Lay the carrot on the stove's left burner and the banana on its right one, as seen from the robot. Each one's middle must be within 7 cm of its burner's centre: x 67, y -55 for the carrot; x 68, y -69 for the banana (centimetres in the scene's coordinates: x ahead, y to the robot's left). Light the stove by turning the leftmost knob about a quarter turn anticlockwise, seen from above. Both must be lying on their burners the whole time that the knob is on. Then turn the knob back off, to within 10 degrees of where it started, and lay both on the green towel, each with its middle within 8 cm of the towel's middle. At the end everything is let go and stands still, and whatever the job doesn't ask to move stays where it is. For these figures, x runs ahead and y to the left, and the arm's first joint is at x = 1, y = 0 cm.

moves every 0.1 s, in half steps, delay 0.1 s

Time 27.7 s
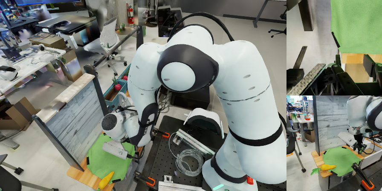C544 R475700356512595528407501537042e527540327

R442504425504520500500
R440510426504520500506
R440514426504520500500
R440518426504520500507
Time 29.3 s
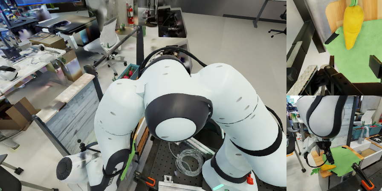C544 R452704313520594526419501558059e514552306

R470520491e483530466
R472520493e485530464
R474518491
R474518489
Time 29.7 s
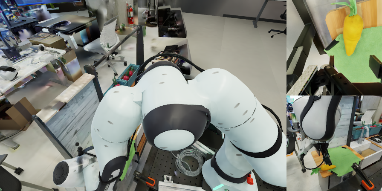C544 R450706310521594526420501559059e512554303

R474516491
R474516493
R478514499e491522472
R480510503e491520474
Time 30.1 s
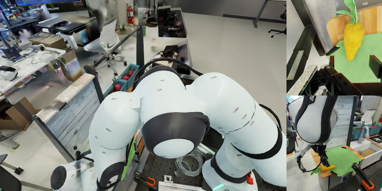C544 R449708308520594526419501559059e512556300

R482508504
R482506504
R484506506
R484506508
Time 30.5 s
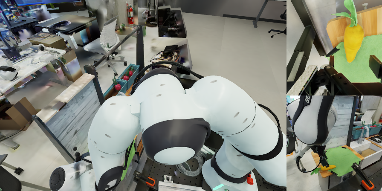C544 R448708307521594527420501560059e511557298

R486506506
R490504502
R496502500
hold
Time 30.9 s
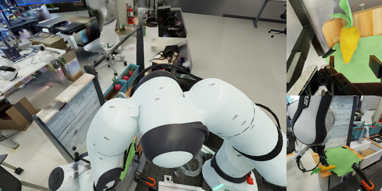C544 R446709308520594527419500559059e511558298

hold
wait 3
R502510500
R502522498
R500534498
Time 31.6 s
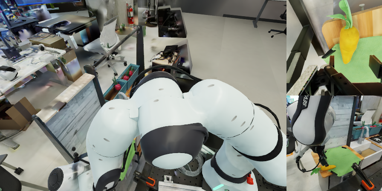C544 R446709308521594528419500559059e510559297

R498544498
R494538498e489530480
R492538496e489530478
R488534496
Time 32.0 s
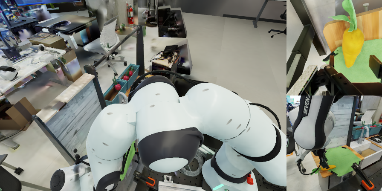C544 R447714308523593528420502560059e509562297

R488530494
R488530496
R488528500
R488526500
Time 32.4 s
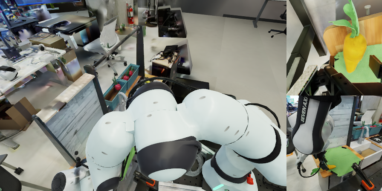C544 R447717308523593528420502559059e508565294

R488526500e496520486
R490524498e496520484
R490522498
R490518496
